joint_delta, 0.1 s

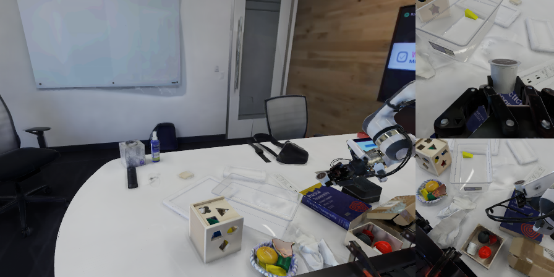R joints -49 49 18 -109 57 132 27, 563 -148 146, 38 71 -60, 90 -42 8, 39. Camera -147 609 661, 90 -28 -35, -29 -96 3

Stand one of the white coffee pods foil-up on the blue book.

R479625516626522435507461
